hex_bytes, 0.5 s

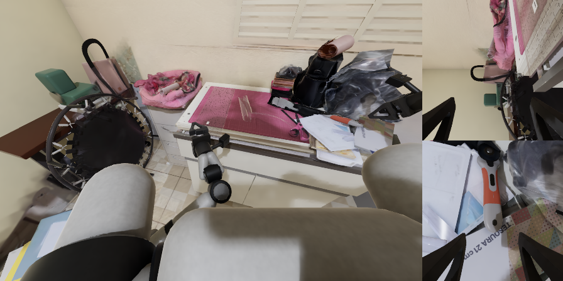R 659 307 443, -9 83 55, 91 -15 38, 55. L -66 364 403, -35 1 94, 1 100 -1, 77. Base. Camera 429, 0 72 70, 100 1 0

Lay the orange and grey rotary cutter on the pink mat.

80080080080080080064782381D7EB7F582081D224800800800
